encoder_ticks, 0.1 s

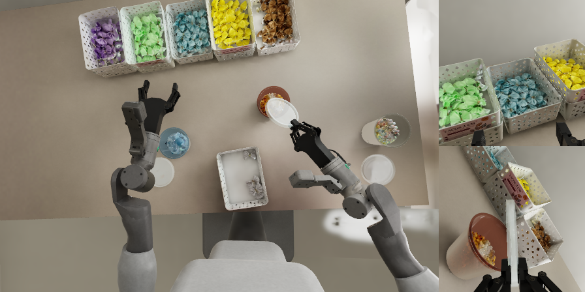R joints -29 40 -14 -112 -27 -11 1, 367 -126 139, 77 60 -22, 52 -40 75, 7. L joints 20 11 -1 -121 -12 26 -3, 470 227 191, 96 -13 -27, -13 -99 2, 72. Camera 296 -3 860, 2 11 -99, 0 -99 -11
1714,2501,1887,779,1743,1917,2062,7,2280,2173,2033,675,1915,2340,2010,72

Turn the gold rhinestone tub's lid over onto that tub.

1759,2505,1868,803,1693,1911,2063,0,2280,2173,2033,675,1915,2340,2010,72
